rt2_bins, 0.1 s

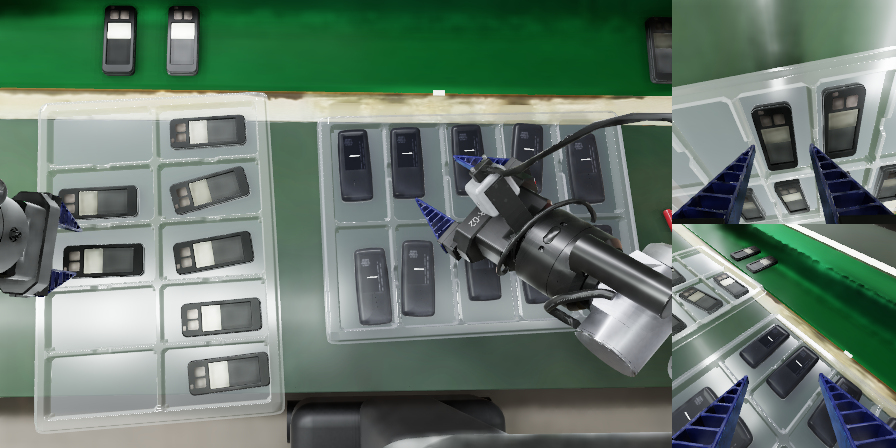R 338 19 126, 61 58 -54, 73 -68 9, 73. L 260 500 55, 3 -12 -99, 100 -9 4, 57. Camera 144 196 862, 18 -6 -98, -1 -100 6

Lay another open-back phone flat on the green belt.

0 127 130 128 129 127 132 73 127 128 127 127 130 131 117
